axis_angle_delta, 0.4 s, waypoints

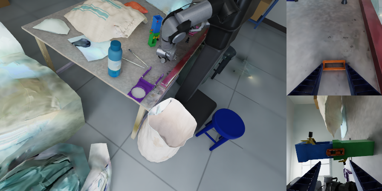R 354 80 135, 45 89 -5, -2 -5 -100, 68. L 189 143 11, 20 -79 -59, -97 -25 0, 53. Camera -246 1158 868, 29 -51 -81, -72 -67 17

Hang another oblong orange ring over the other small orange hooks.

right position: 0.0 0.0 0.0; rotation: -0.91 -0.05 0.41 0.1; gripper: 6.9
left position: 0.0 0.1 1.2; gripper: 1.2
